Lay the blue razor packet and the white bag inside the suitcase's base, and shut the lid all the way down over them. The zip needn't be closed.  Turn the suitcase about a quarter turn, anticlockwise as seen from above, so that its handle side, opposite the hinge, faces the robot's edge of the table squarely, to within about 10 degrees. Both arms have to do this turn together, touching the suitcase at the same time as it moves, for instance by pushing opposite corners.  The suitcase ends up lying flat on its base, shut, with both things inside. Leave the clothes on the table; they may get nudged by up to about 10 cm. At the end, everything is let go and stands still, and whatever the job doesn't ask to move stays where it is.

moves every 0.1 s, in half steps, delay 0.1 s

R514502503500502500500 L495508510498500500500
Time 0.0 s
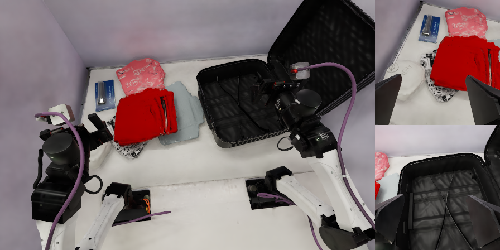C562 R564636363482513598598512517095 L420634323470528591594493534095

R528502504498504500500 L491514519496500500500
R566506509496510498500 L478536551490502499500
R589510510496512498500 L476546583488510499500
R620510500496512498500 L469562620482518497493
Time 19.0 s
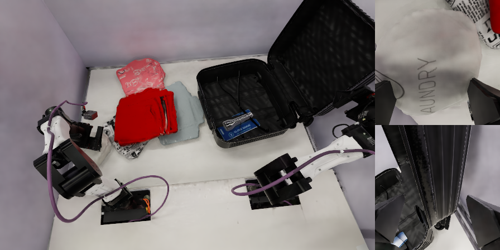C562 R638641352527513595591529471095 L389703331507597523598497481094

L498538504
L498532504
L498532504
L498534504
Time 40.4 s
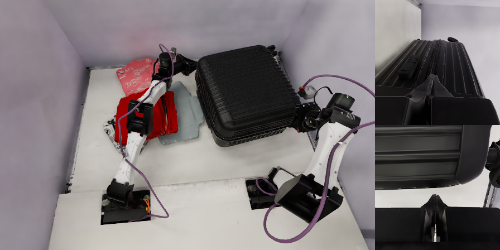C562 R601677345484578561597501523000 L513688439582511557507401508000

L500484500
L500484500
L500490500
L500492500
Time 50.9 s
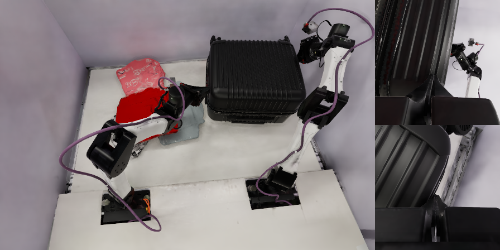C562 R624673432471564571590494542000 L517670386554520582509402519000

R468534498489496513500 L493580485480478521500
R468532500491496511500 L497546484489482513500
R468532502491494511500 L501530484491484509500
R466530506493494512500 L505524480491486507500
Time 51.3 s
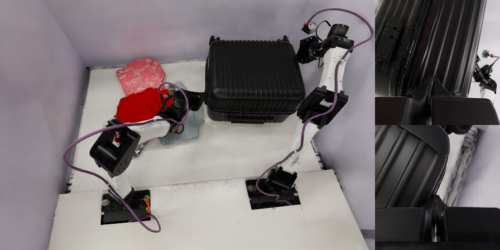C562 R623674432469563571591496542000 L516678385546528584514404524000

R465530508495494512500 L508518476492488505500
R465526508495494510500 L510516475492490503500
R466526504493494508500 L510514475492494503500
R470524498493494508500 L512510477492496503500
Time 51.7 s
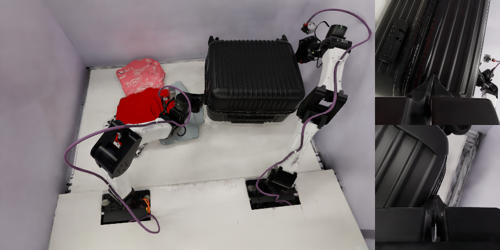C562 R622675434468561572590497543000 L516680384540529587514404526000

R472524494491494507500 L512506479492500501500
R472524492491494507500 L511506481492500501500
R475522490489496507500 L513504481492502501500
R475522490490496505500 L513504481492502501500
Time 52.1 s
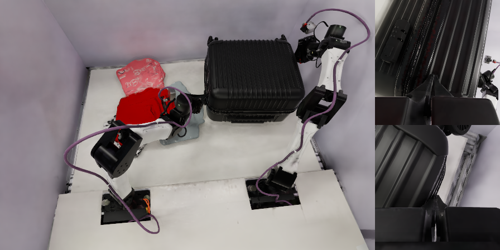C562 R622675435467561572590497543000 L516680384539530587514405526000

R475522490490496505500 L513504483494502502500
R475522490490496505500 L513500485
R477524490490496505500 L513498489
R477524488490496505500 L513498491
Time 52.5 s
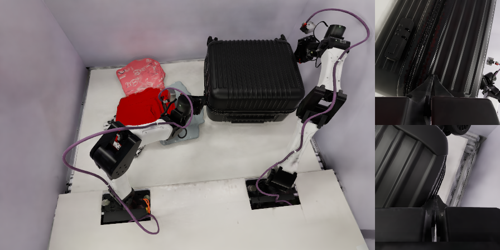C562 R622675435467561573590497543000 L515681383538533587514405529000

R479524488490496505500 L513498493
R479524488490496505500 L512496495
R479524488490496505500 L510496495
R479524488490496505500 L510496495
R479524488490496505500 L510496497
R479524488490496505500 L510496497
R479524488490496505500 L510496497
R479524486490496505500 L510496497
R479524486490496505500 L510498497
R479524486490496505500 L508496497
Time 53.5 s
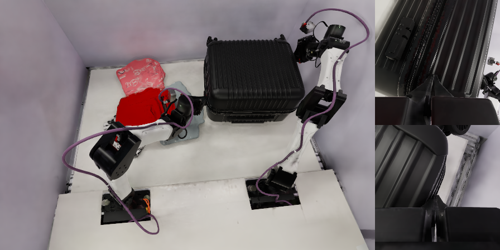C562 R621675436467560573590497544000 L516681382538533587515406530000

R479522484488496505500 L508496497
R479522484488498505500 L508496499
R479522484488498505500 L508496499
R481522485488498505500 L508496499
R479522484488496505500 L508496499
R479522484488498505500 L508496499
R479522484488498505500 L508496499
R481522485488498505500 L508496499
R479522484488498505500 L508496499
R494518477488498505500 L496492498
R508514472486500505500 L484490495
R527492452488504505500 L454478493500504498514
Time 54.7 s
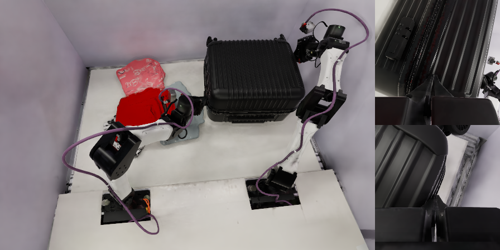C562 R621675436466560573590497544000 L516681382538533586515406530000

R549468433490510505500 L422466491502504498507
R551422399498520506500 L396430491502500498540
R553376373504532504500 L371400507504490500536
R543336351514548499532 L360396524504478504540
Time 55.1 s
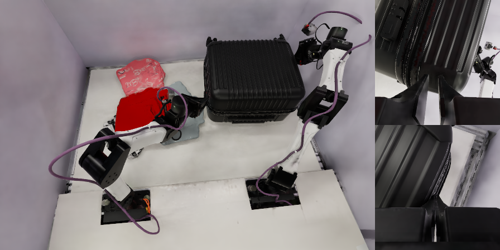C562 R621676427462562569590509542000 L512670375551531581514405528041

R534302354525558492532 L368412525501476508540
R518322361527564490540 L396448527497476512540
R509358376521568489540 L414472532495476512532
R540414413513566485540 L425498537495474512513
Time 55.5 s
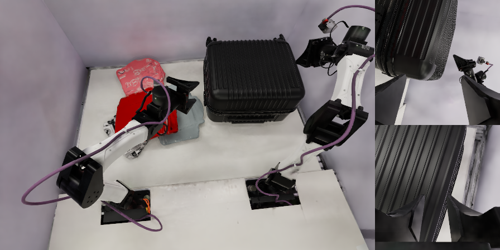C562 R611648405470552580595510529052 L503656372552529581513404526089

R570452441507564482540 L429508541497474510505
R592478470503556480525 L433506543499472508500
R599494483502550478515 L433500545504472506500
R597490489502544476500 L434496547506470506500
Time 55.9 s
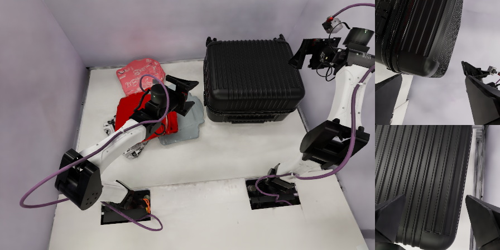C562 R608644399477551583597513519094 L503658371552533579516406530094

R595484489504540474500 L434492549506470506500
R595480489506538472500 L441492544506472504500
R593480489506538472500 L456492533506478504500
R587482488504534474500 L473492520504484502500
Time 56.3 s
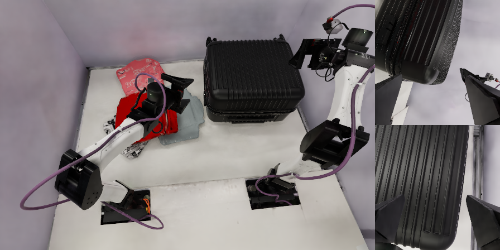C562 R610644399481551584598511515094 L497658376545533583515406530094

R575486487502530478500 L485494511504490502500
R561494490499524482500 L491496507502492500500
R542502495497518486500 L496498504
R528504498497514490500 L500498502
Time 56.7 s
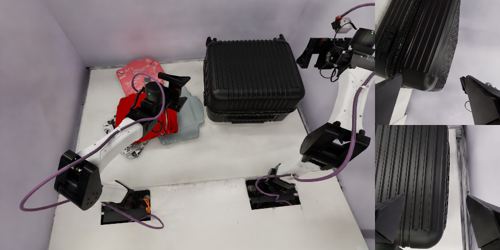C562 R617642398492550586600505506094 L495657377541533585515406529094

R520504497497510492500
R512502499498506494500 L504498498
R506500498 L504498498
L504498498
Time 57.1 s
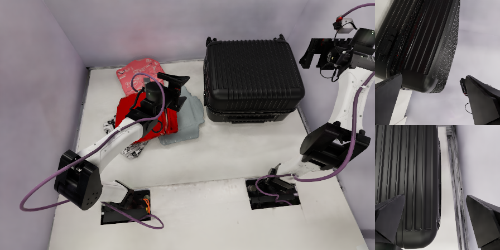C562 R620642397498552586600501501094 L494657378540533586515406529094

L504498498
R496500500 L504498498
R496500500
R496500500
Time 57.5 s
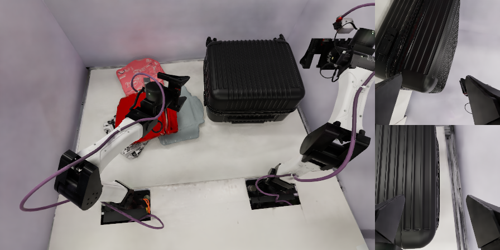C562 R620642397499552586600501501094 L494657378540533586514406529094

R496500500
R496502502
R496502502
R496502502
R498504500
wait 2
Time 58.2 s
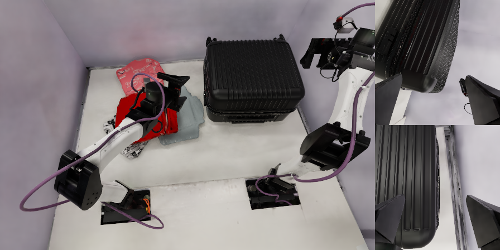C562 R620642397499551586600501501094 L494657378540533586514406530094

hold
hold
hold
hold
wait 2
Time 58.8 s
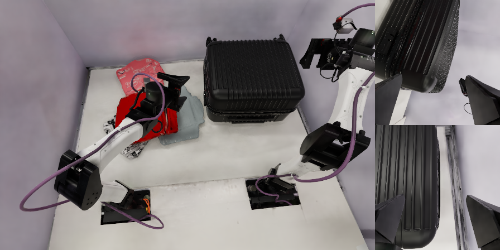C562 R620642397498551586600501502094 L494657378540533586514405529094

hold
hold
hold
hold
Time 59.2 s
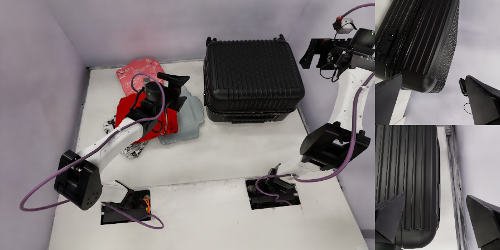C562 R619642397498551586600501502094 L494657378540532586514405529094

done
